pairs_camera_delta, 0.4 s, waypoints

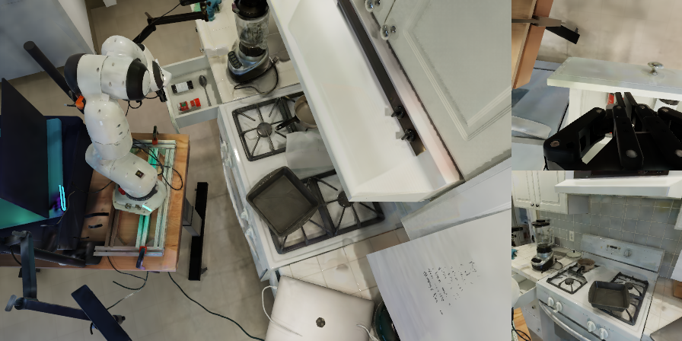R -422 -331 1623, 6 34 94, -42 -85 33, 4. Camera 1404, 0 -34 -94

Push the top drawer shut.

position x=-39 y=+34 z=+28 rotation rx=+5.0 ry=+6.5 rz=-3.6 grip=-1
